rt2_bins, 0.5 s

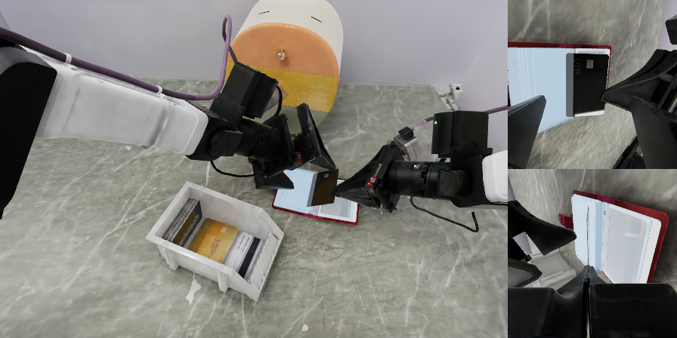R 344 -184 50, 53 66 -54, -15 -55 -82, 0. L 367 -126 66, 34 -74 -58, -14 -65 74, 91. Camera -14 -20 501, 66 -1 -75, 1 -100 3

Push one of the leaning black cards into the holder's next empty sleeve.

0 127 128 128 128 128 128 255 128 128 129 128 128 128 1
